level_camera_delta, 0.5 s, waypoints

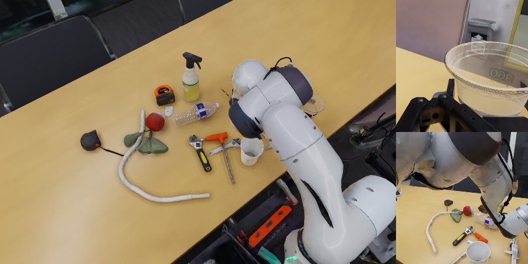R 461 993 725, 91 18 -38, -38 -3 -93, 78. Camera 1057, 0 85 53, 100 0 0

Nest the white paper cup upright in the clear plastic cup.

R479499516503499498511
